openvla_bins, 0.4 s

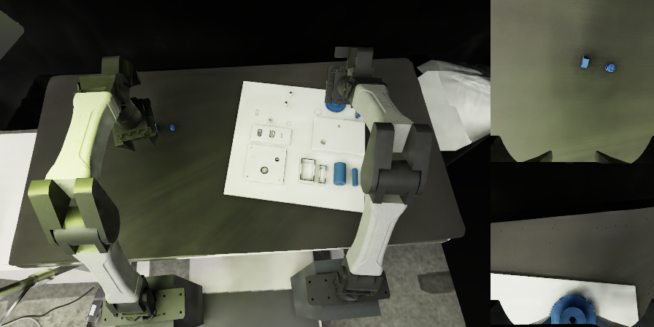R 279 -193 990, 4 -29 96, 100 4 -3, 53. L -262 -46 848, -3 20 98, 96 -25 8, 51. Camera 877, -1 -40 -92

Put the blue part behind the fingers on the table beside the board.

128 128 128 128 128 128 186 128 128 128 128 128 128 174
